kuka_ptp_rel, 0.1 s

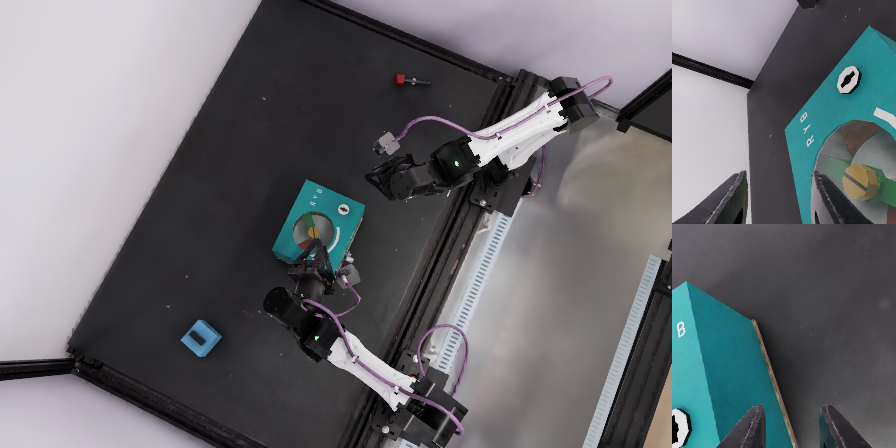R joints 50 74 51 -32 31 67, 275 -116 158, 72 4 -70, -31 -88 -37, 22. L joints -10 80 49 -6 59 98, 309 100 208, 24 -92 -30, -49 15 -86, 27. Camera 192 275 1369, 9 -20 -98, -90 -43 0

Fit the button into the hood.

R: PTP_REL {A1 -2.44, A2 1.02, A3 1.88, A4 -3.06, A5 -0.66, A6 -3.50}
R: GRIP(21.0)
L: GRIP(26.3)
